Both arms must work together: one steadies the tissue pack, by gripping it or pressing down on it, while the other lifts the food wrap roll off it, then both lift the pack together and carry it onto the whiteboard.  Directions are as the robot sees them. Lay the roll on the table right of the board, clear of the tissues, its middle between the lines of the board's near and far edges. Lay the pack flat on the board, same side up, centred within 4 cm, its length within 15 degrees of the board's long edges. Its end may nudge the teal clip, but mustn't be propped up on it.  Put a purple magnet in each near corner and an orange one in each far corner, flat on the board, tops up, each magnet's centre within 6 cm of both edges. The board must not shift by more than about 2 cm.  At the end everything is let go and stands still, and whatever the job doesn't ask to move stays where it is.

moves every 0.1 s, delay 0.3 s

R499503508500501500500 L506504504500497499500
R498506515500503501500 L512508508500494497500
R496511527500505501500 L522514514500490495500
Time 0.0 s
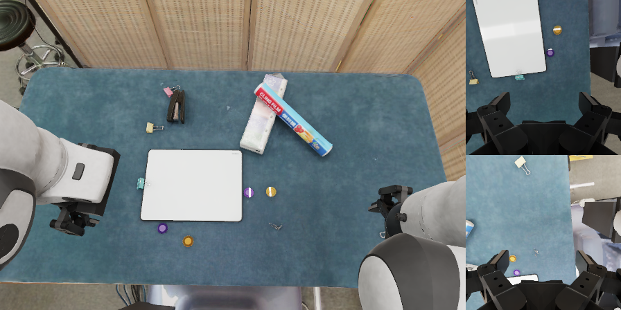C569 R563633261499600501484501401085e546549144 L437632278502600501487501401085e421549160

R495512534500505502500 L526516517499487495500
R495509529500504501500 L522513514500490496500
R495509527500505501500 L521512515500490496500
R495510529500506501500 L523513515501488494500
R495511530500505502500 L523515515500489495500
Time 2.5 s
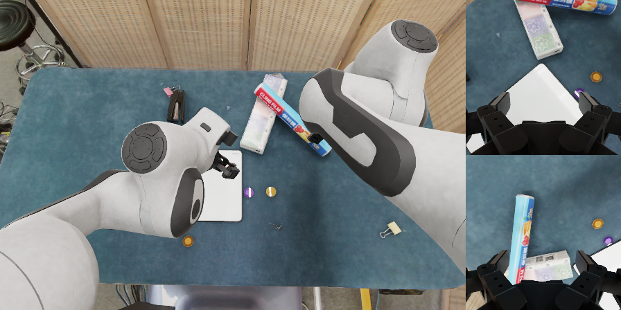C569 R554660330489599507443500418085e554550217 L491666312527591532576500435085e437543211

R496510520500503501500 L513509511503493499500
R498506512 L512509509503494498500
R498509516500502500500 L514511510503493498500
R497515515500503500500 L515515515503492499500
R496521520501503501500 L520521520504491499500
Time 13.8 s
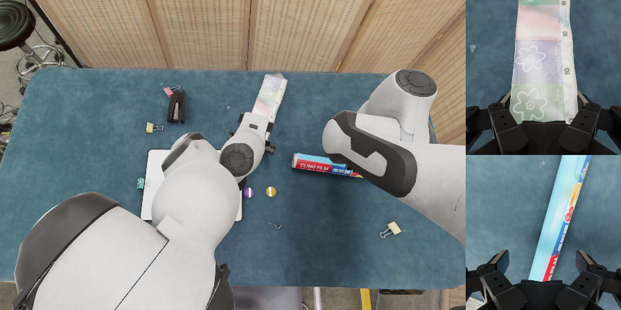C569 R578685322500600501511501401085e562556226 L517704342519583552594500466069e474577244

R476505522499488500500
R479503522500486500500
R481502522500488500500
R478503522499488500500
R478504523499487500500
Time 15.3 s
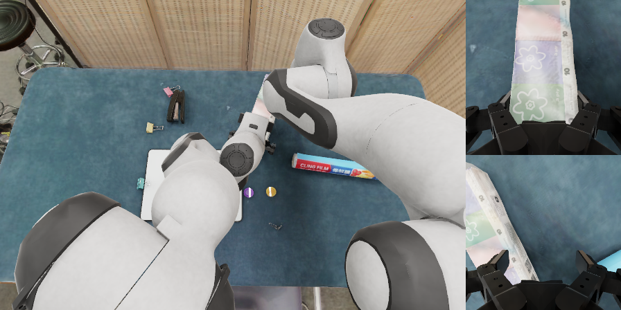C569 R543688356500600500575500434085e556577247 L517704342519583552594500466069e474577244

R482505519499490500500
R487505515499491500500
R488505513500492500500
R489505510500493500500
R492504508499494500500
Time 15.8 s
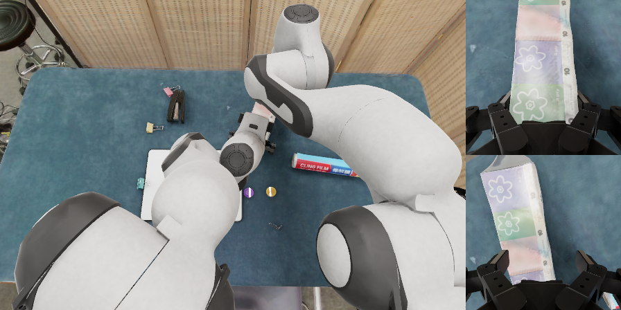C569 R532689366500600500588500452085e552588253 L517704342519583552594500466069e474577244

R496503506499497499500
R497506503500498499500
R498507501500497500500
R498509502500496500500
R498510502500497500500
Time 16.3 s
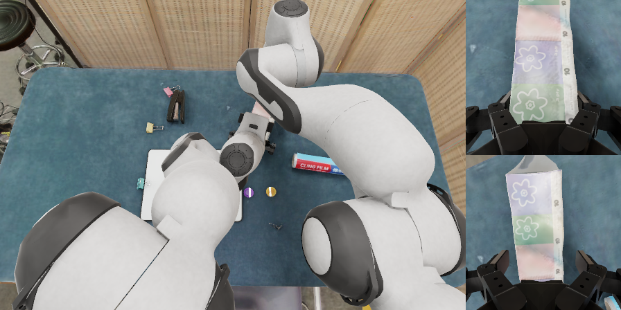C569 R528690370500600500592500461085e549596256 L517704342519583552594500466069e474577244

R497509503500497500500
R498506502
R499503501
hold
hold
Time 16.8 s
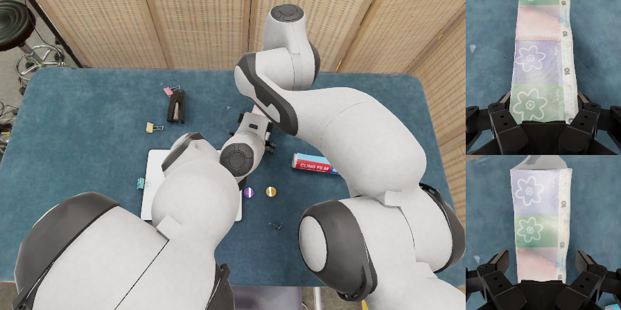C569 R527694370500600500594500466085e549598257 L517704342519583552594500466069e474577244

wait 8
R500504501
R500508501
R500512501
R500512501
R501506501
R501505501
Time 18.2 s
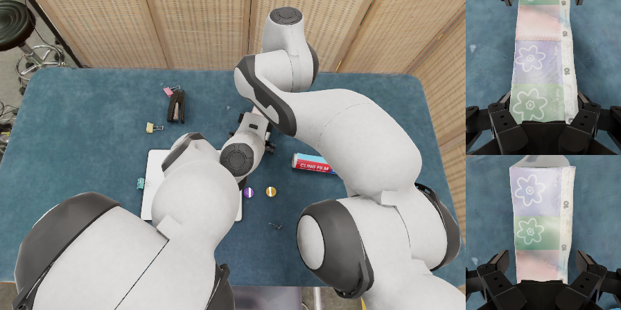C569 R527697370500600499594500466085e549600258 L517704342519583552594500466069e474577244

R500505501
R500508501
R500508501
R501507501
R500506501
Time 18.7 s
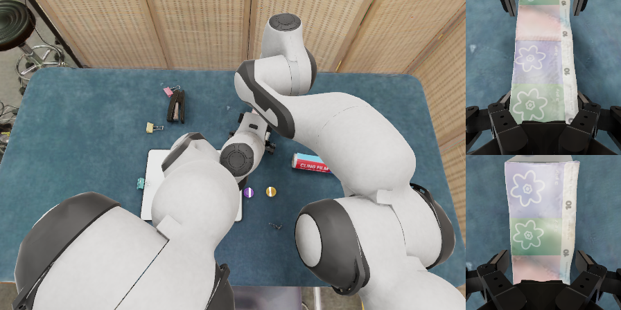C569 R527701370500600499594500466085e549602258 L517704342519583552594500466069e474577244

R500504501
R500501501500500500460
R501499501500500500460
R501500500500500500460
R500501500500500500460
